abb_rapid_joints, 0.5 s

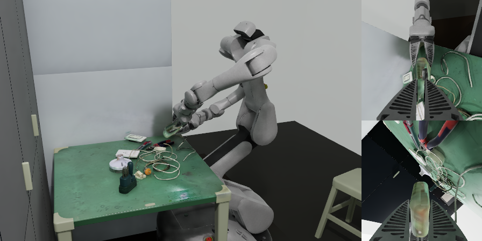R joints -121 -8 9 -107 137 -47 1, 347 -114 135, 87 50 -2, -36 61 -71, 49. L joints -38 63 137 -125 6 -18 -15, 368 -31 198, 4 -75 -66, -36 61 -71, 17. Camera 955 1693 877, -32 -88 -34, -94 34 0
T_ROB_R: MoveAbsJ [-120.7,-7.7,9.0,-106.6,137.0,-47.0,1.4], vmax, fine, tool0;
T_ROB_R: g_MoveTo 48.8;
T_ROB_L: MoveAbsJ [-37.9,62.7,137.5,-124.5,5.8,-18.2,-15.3], vmax, fine, tool0;
T_ROB_L: g_MoveTo 17.2;

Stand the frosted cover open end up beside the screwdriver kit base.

T_ROB_R: g_MoveTo 38.9;
T_ROB_L: MoveAbsJ [-33.6,52.6,133.1,-110.6,-1.4,-29.6,-14.4], vmax, fine, tool0;
T_ROB_L: g_MoveTo 16.8;
